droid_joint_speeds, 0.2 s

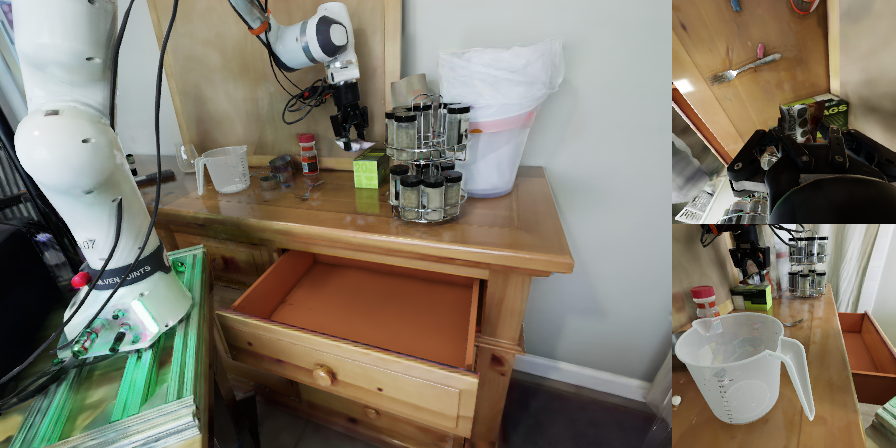R joints 15 19 16 -108 -16 125 99, 553 285 115, 8 -12 -99, 85 53 0, 62. Camera 217 -590 350, 25 85 -46, 94 -32 -10

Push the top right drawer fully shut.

[0.00, -0.01, 0.01, -0.01, 0.00, 0.00, 0.00, 0.29]
